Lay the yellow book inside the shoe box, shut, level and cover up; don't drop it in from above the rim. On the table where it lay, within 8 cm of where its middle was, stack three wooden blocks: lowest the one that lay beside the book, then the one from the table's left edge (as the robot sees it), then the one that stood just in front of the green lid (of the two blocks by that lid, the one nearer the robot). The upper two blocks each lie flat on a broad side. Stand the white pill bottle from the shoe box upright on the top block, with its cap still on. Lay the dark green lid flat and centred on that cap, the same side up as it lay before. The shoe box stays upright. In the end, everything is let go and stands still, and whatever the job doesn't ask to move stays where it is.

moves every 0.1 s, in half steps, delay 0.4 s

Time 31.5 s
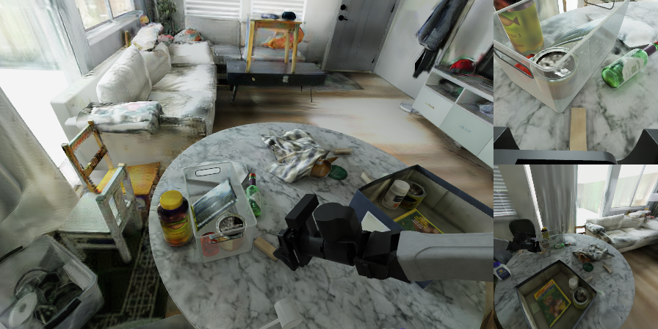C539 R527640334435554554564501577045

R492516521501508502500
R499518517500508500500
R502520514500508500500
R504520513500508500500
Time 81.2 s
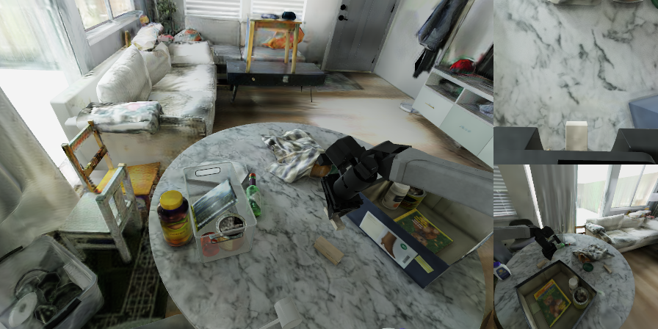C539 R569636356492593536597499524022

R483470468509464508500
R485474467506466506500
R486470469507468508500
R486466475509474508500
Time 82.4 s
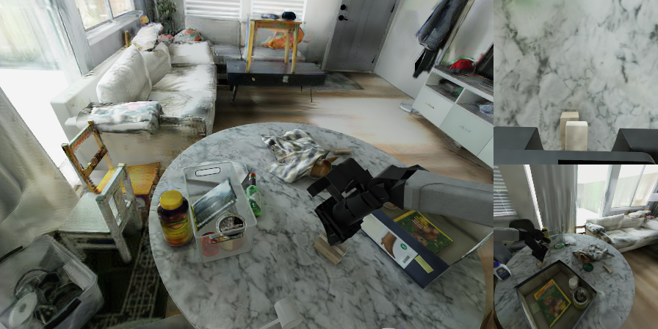C539 R565641341479593529579499561022

R492476496504494505500
R491476497504494505500
R493478498504494505500
R493478498504496505500
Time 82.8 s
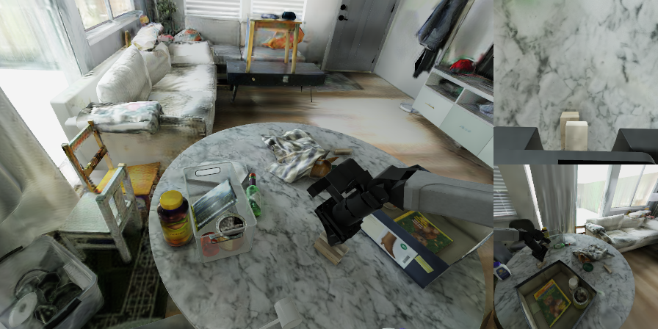C539 R565641340479594528579499561022

R496478499503496503500
R496484501
R499492503
R499496503
R499496503
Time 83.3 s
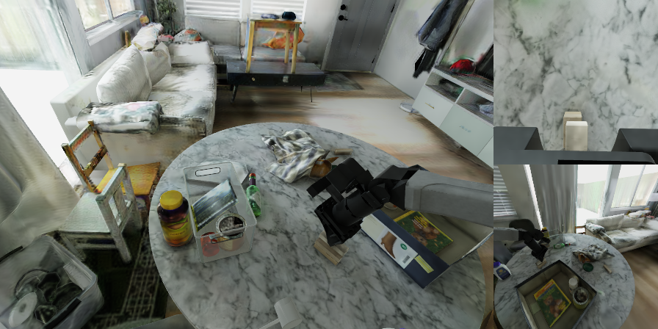C539 R564640340477593528578500563022

R499496503
R497494505
R497494505
R497496505
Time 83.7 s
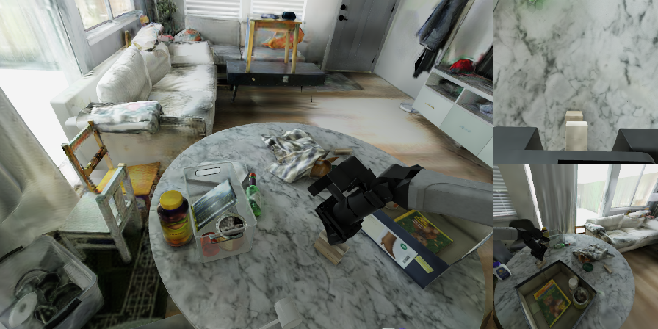C539 R564639340476593528577500564022

hold
hold
hold
R499508503
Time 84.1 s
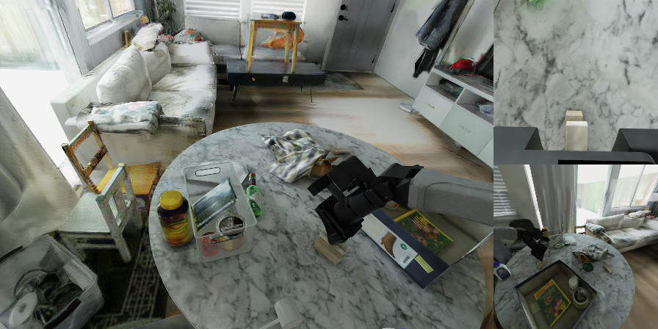C539 R564638340476593529577500564022

R499514503
R500514500
R501520497
R503528495
R506530494
R509536489494502496500
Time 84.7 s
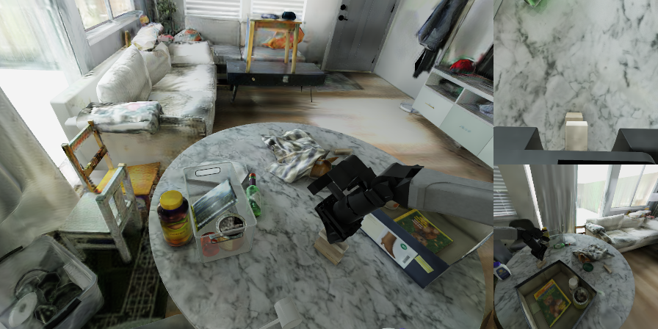C539 R563638340476592530577500564022

R510542486494502496500
R510542486494502496500
R512538486492502494500
R512532486492500494500
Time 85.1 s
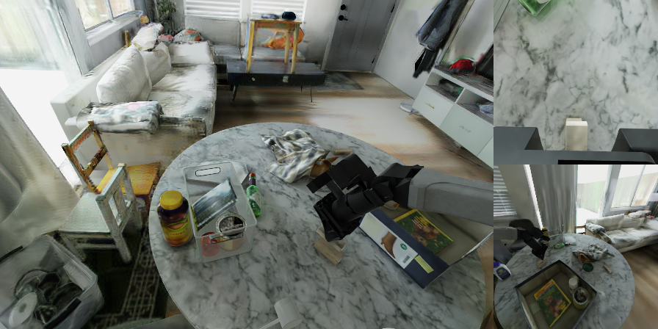C539 R562638342474591531577500564022

R510528486494500494500
R510528486494500494500
R510528486494502496500
R510528486494502496500
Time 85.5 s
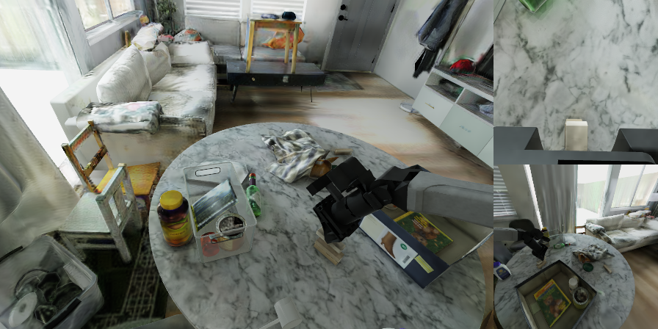C539 R562640342474591532577500564022

R509526489494502496500
R504516494
R501510497
R501510497
R501510497
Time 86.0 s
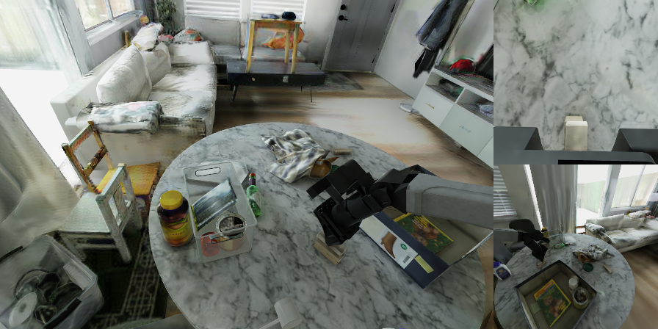C539 R563641340475592530577500564022

R500508500
R500506500
R500506500
R500506500
hold
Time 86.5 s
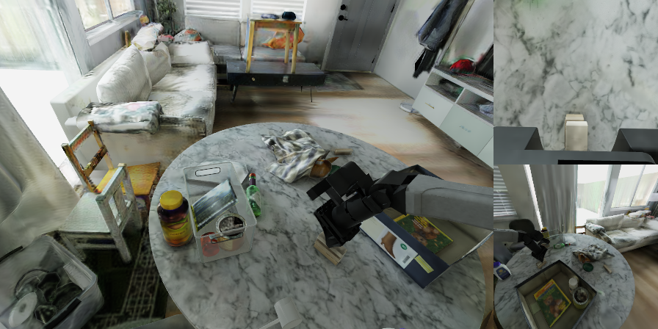C539 R563642340475592530577500564022

hold
hold
hold
R500500500500498500525
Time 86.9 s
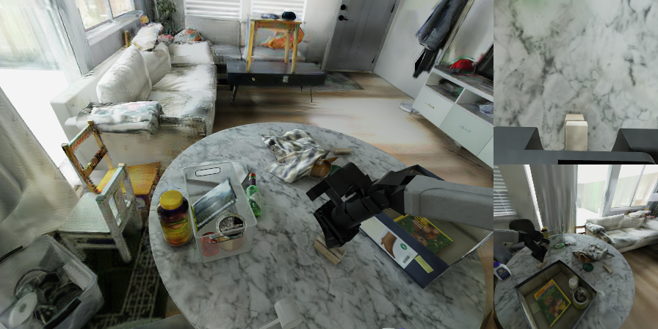C539 R563643340476593529577500563022

R500500500500500500525
R500500500500500500516
hold
hold
hold
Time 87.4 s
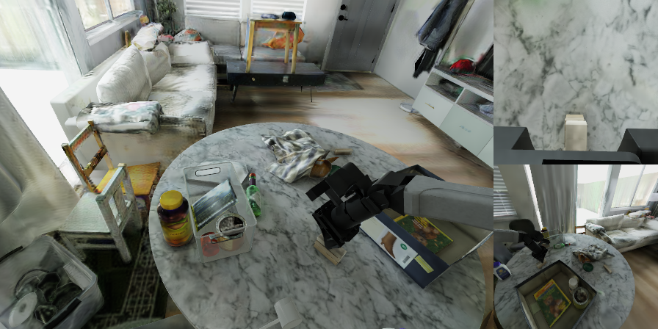C539 R563643340476593529577500563040

hold
R503454497503500501500
R506410494506500504500
R511376503509498508500
R508346518518496515500
R526330534523494518511
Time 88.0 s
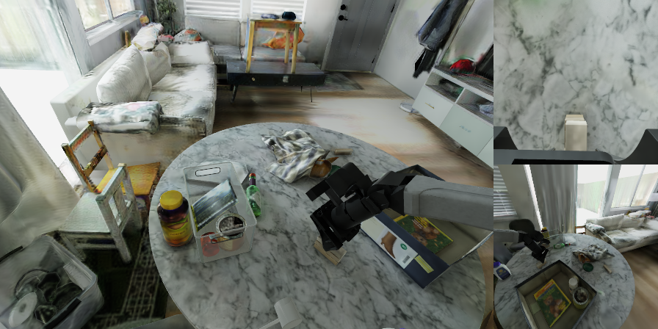C539 R564643339476593529577500563047

R548334543523492518511
R565366552520490517508
R571396550520486515500
R566418541519482513500
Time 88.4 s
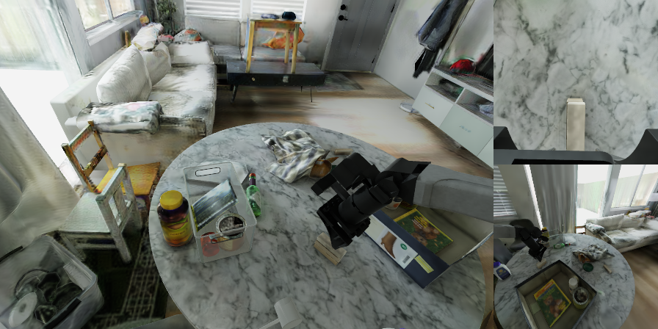C539 R567633337478594525577500564050

R566436540516480511500
R568444541519480513500
R573448543519480513500
R554450531518482511500
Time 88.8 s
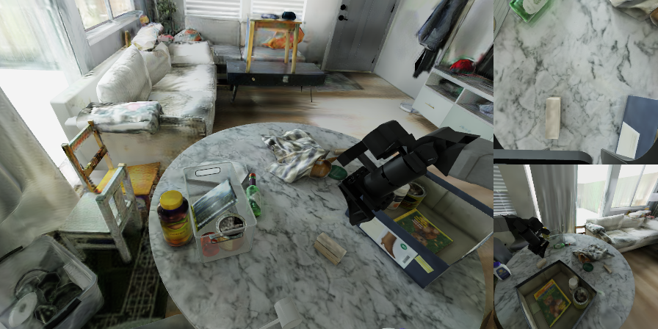C539 R577618344473592530577501564060

R552460531516482511500
R555468534516482511500
R566474541516482510500
R555476534513484508500
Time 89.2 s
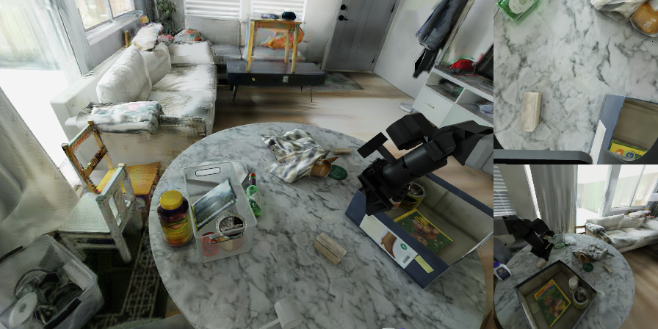C539 R589617351469590530573503568060

R554478535513482508500
R557478540513480508500
R571480548513480508500
R555480541513484506500
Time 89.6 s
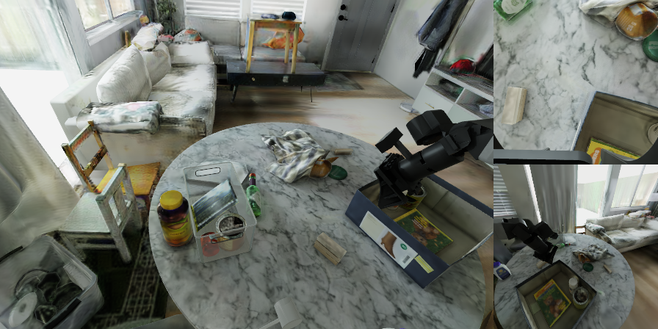C539 R599616357463587532570503571060

R554480541515484508500
R557480540515482508500
R566482548516482510500
R557484540515486508500
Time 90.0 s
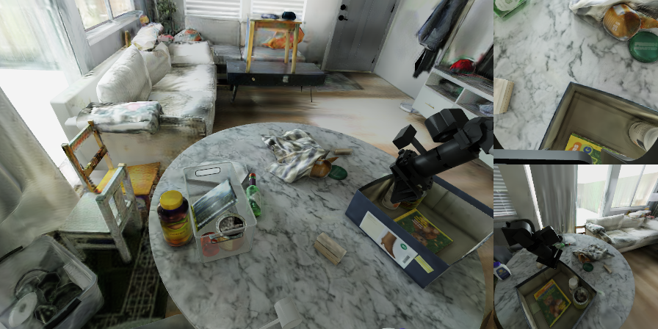C539 R609616362459585532566504575060

R555486541515484508500
R557486540515482508500
R564488548517482507500
R557490540516486505500
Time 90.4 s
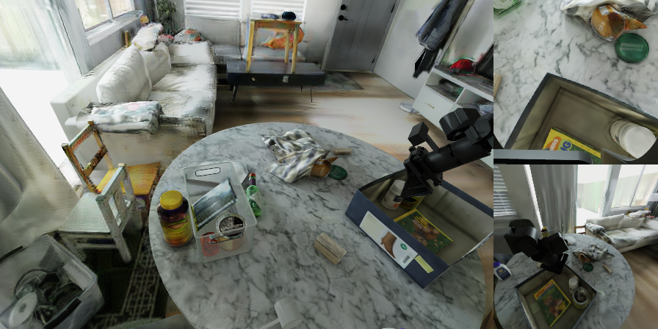C539 R619617368454583532563505578060

R549490534516486505500
R539486529514486504500
R535484531514488504500
R537486528514490504500
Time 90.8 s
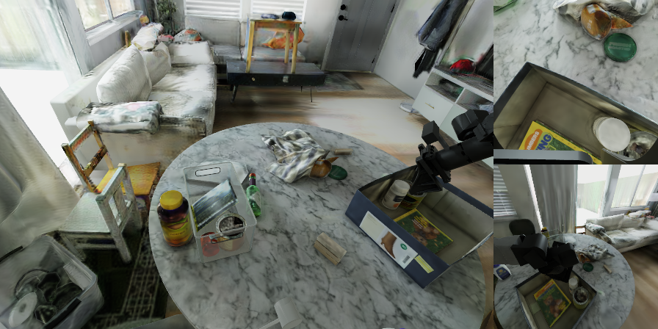C539 R629618373449580532558505581060

R531486524513492502500
R527486518513492502500
R524484515511494503500
R524484515509494501500
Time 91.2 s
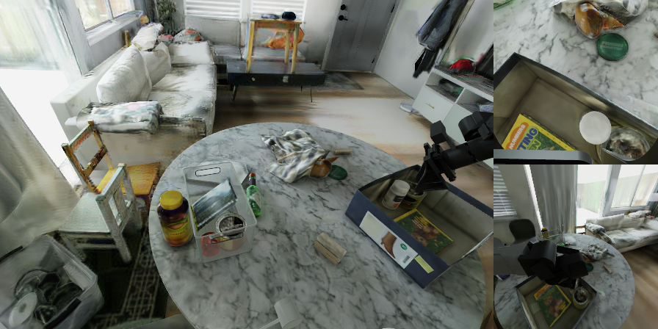C539 R635619377445578531555505584060

R524486515509496501500
R525488517511496501500
R521488512509496501500
R515486508509498501500
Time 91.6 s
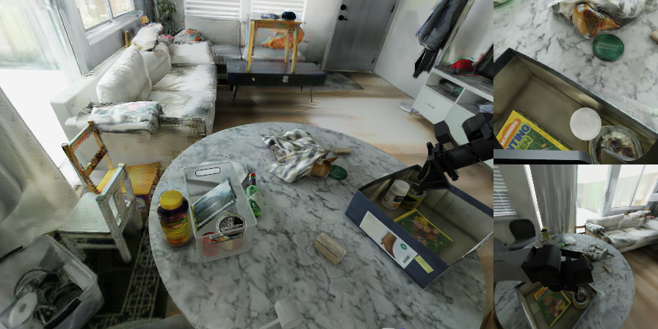C539 R638620379443576531552504585060

R511484507508498499500
R510484505508498499500
R509484503506498500500
R509484503506498500500
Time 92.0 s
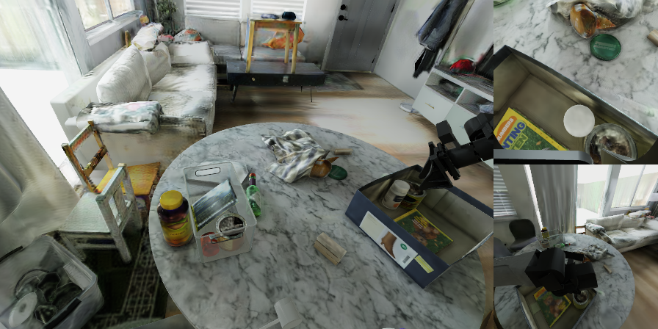C539 R640620380442576531551504586060

R509486503506500500500
R507492502
R502496499
hold
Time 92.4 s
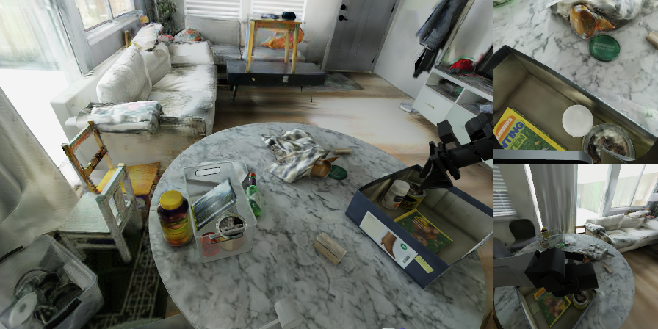C539 R640620381442575532551503586060

hold
hold
R499498496
R499494498
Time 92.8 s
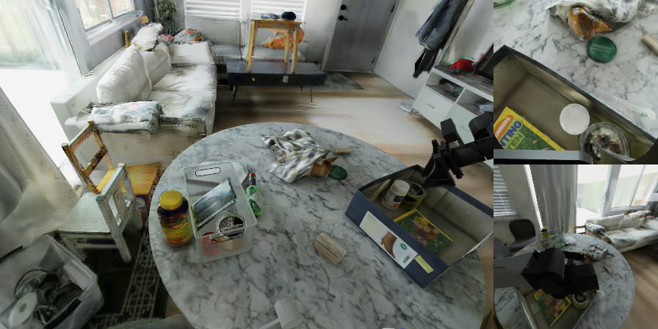C539 R642619381442574533551501586060

R499492498
R500490500
R499490498
R485492505512494511500
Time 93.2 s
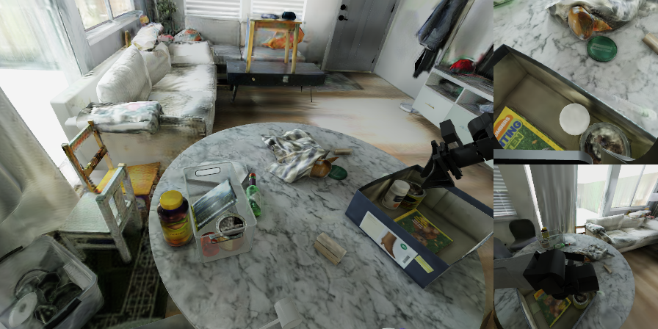C539 R642620381442574533551502586060

R470494512522486522500
R462520512518484530500
R461540511512484532500
R465550509507484529500
R465544507504488524500
